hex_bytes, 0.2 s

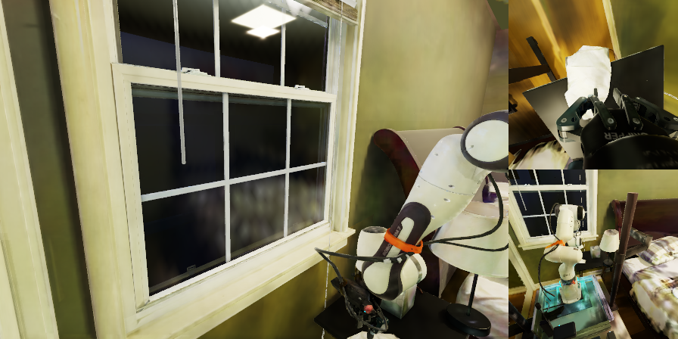R 358 654 672, 0 100 -1, -35 1 94, 38. Camera 684, 0 20 98, 100 -1 0

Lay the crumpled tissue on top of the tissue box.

80780384580080080089C
